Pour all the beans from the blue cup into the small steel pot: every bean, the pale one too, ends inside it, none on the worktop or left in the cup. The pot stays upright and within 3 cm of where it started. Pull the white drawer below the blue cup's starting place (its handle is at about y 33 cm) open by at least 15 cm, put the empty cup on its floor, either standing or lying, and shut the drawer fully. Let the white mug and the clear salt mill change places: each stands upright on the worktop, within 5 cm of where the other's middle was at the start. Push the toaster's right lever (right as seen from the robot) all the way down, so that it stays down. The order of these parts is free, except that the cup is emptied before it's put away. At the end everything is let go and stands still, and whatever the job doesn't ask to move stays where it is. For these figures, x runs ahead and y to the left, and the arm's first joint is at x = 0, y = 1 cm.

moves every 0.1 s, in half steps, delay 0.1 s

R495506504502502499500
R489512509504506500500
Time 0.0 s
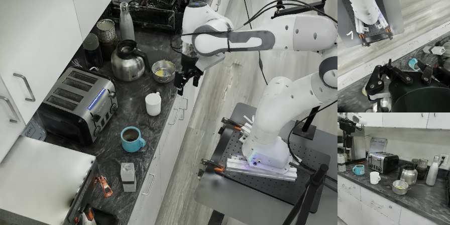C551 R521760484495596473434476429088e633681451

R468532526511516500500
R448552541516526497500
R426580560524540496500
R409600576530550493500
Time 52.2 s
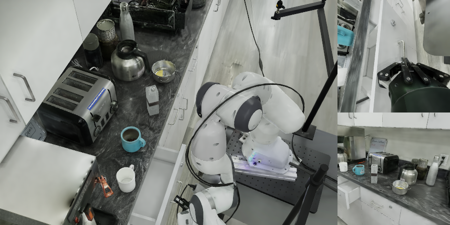C551 R514858419460561568570569479008e549709426

R587506470
R570506475
R561506479
R555506480
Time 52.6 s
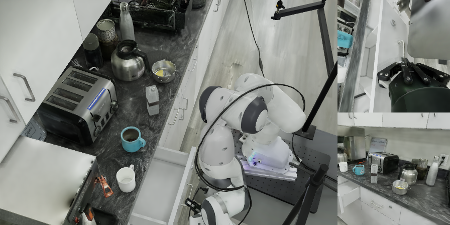C551 R524858416460561568570569479008e551709423

R558506478
R558506478
R558506478
R558506478
R558506478
R558506478
R558506478
R558506478
R558506478
R524502489498500495514
R491498500498500495512
R495492494498500495512
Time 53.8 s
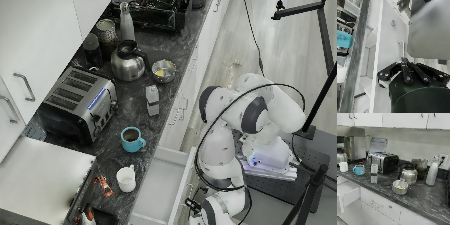C551 R524858416460562568570568479010e551709423

R498486490498500496509
R508464483
R519446474
R524412471501500497500
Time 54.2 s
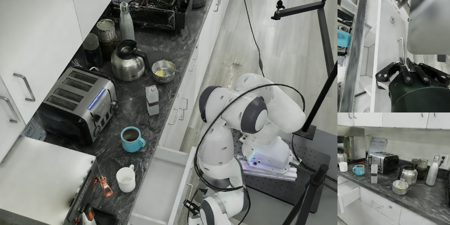C551 R523859413461564566570568476020e552708423

R523380468501502497500
R508344488493512503500
R494318516486524508500
R472322559477538512500
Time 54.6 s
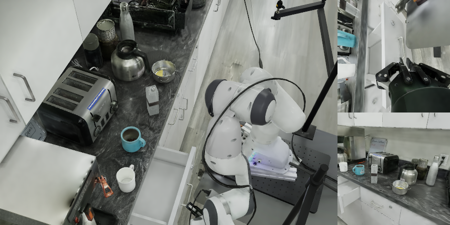C551 R524847405463567565568567469020e558701427

R456334588467546515500
R446368610460552518540
R442392620454556521540
R444412624453558521540
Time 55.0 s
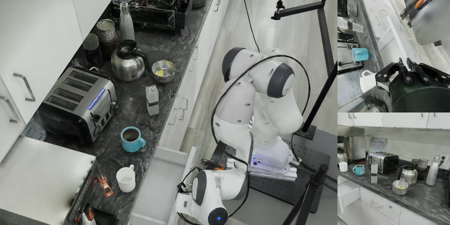C551 R514826413473575560550564442027e570685441

R447420620451560522540
R448424613451562522540
R450426608449562523540
R447428603449562523531
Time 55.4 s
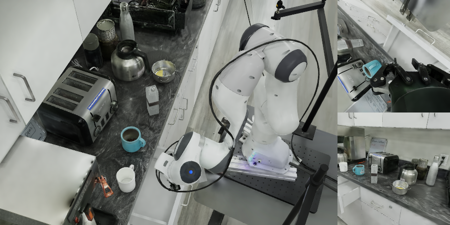C551 R500816430481587546519549415062e581678453

R447430601449562523523
R447432596451560522514
R445434593451558522505
R453440580456550520500
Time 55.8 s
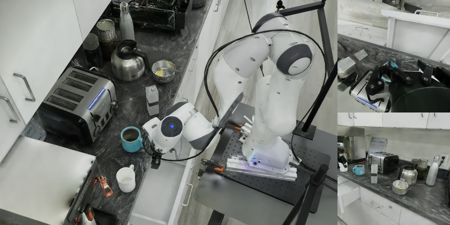C551 R487806445482594528482525405089e589675460

R461448568460544518500
R478462545471530513500
R492472526480518509500
R505482506488506503500
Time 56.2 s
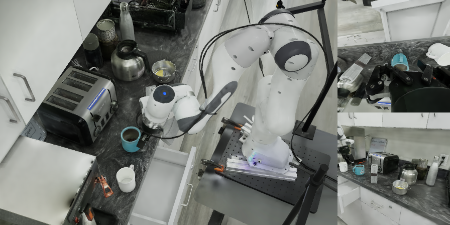C551 R479799457477596515458504410089e591675463

R513488499494500501500
R515490495
R515492495
R515492495
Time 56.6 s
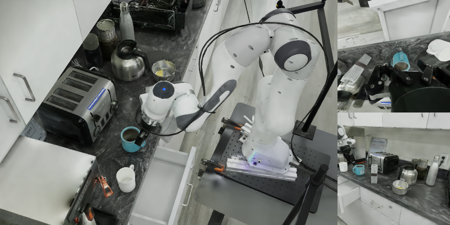C551 R478798458477596513455501411089e592674463

R515492495
R516492497
R516496497
R513498499
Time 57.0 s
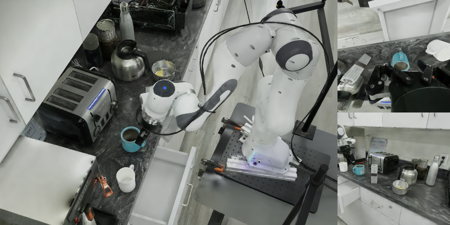C551 R478798457476596512456500410089e593674463

R508500499
R504500498
hold
hold
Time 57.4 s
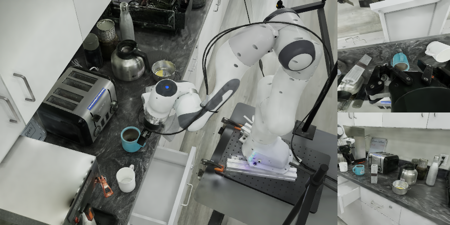C551 R480797457476597511456500410089e594674463

hold
hold
R496504502500500500466
R496506502500498500466
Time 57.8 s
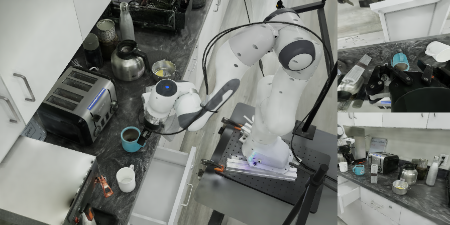C551 R480797457476597511456500410087e594674463

R491528504500498500470
R485548505500498500479
R479568507500498500488
R472582510
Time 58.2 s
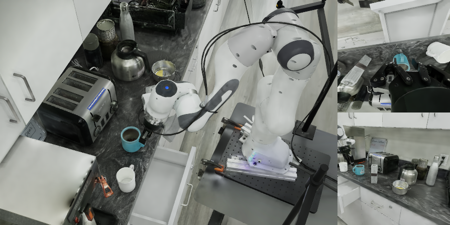C551 R480800457477597511457500410057e592674463

R470582511
R468576512
R468558508
R469542505
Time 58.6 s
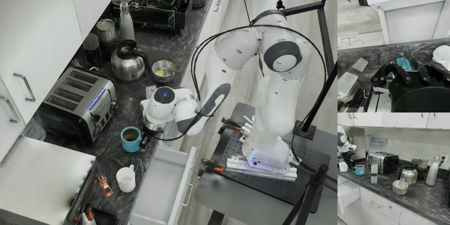C551 R479810459478597510459500409055e584676464

R470526502
R475514503
R477508502
R479506503
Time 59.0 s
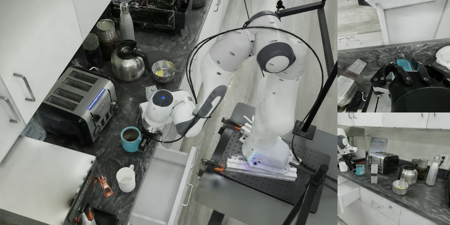C551 R478813459478597510459501409055e580677464

R479506503500504504460
R479508503500504504460
R483508501499504503460
R488508499500502500460
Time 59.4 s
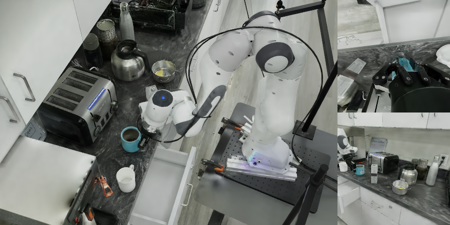C551 R476814459477597511458500409038e579677464

R492504497500500500467
R497502497500500500476
R499498498500500500485
R502498499500500500485
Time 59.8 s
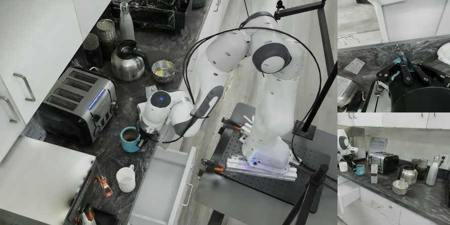C551 R475815459477597511458500409015e577678464

R502498499500500500485
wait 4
R502490499
R502482499
R503448501
R503414503
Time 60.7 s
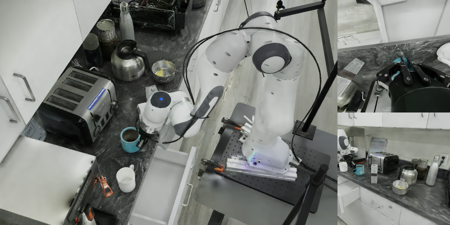C551 R475814459476597511458500409015e578678464

R504366505
R510332507
R515310509
R521302508503494497490
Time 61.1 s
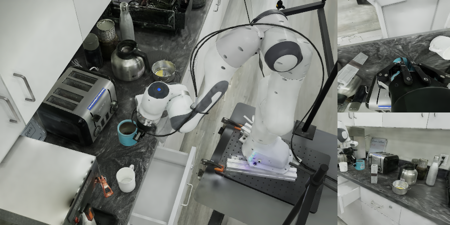C551 R473799459476596511456499410015e587675464

R529308526504488494490
R531320541507482492490
R538350575512474488490
R541376606517468484490
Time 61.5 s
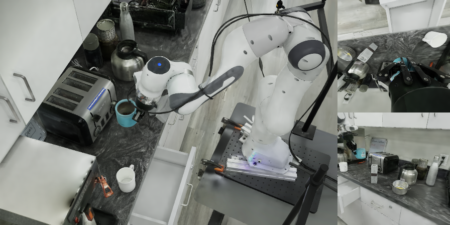C551 R474771464476596515459504409015e603674464

R546414637521462479490
R547442659525458478490
R549468667529456476490
R550482669529454476490
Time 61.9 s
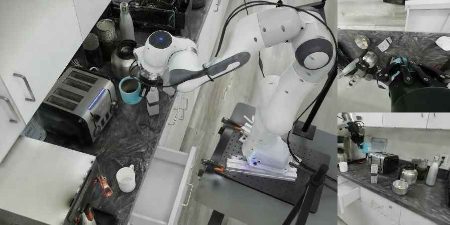C551 R480759485481595523474518405015e610674465

R549488667531454475490
R550490664531452475490
R550494664529452476490
R549496662530452478490
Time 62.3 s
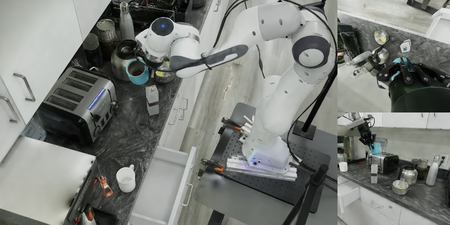C551 R486757513486592536497536407015e611674466

R543498663529452481490
R540500662529450481490
R538502663528450479490
R536504664530450478490
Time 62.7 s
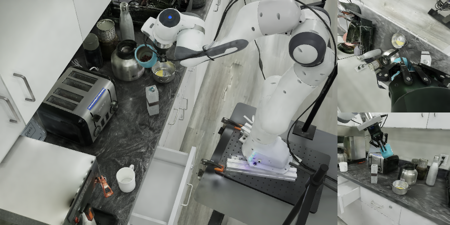C551 R493756539487587548520550416015e611674468

R534504664530452478490
R533504665530452478490
R530514664528452479490
R528520665530452480490
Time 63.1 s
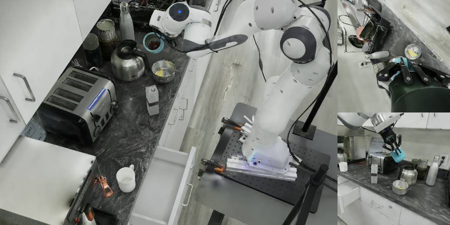C551 R500757565484579559543559432015e608674471

R523548654529456481490
R519572645527460481490
R508604615521468484490
R500624592516474486490
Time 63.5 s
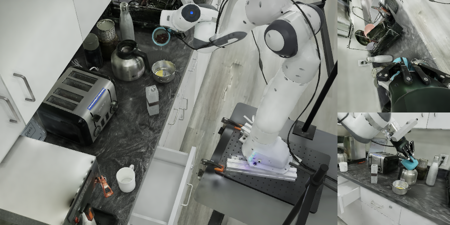C551 R506765587479572566560563451015e599675477

R490622561510484493490
R483612540505490498490
R477574528
R477542521
